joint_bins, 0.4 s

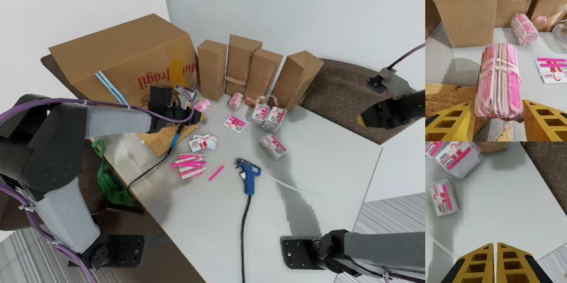R joints -26 94 95 -75 -17 -44, 331 -424 219, 36 14 -92, 34 -94 -1, 0. L joints -19 120 70 15 21 5, 494 80 65, 60 -59 -54, -62 -77 15, 46. Camera 61 -2 547, 51 1 -86, 1 -100 0

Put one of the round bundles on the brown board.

128 128 128 128 128 128 0 154 119 113 129 145 141 95
